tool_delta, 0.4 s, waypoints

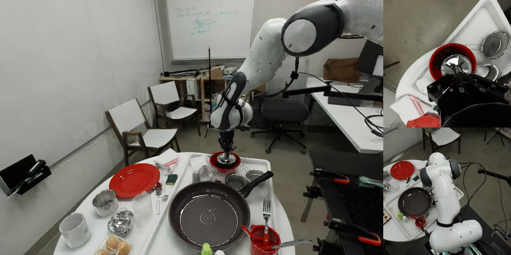R 141 583 809, 1 100 -1, 46 -2 -89, 2. Camera 674, -3 45 89, 100 7 0

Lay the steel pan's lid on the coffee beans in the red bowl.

R498486537502500501498
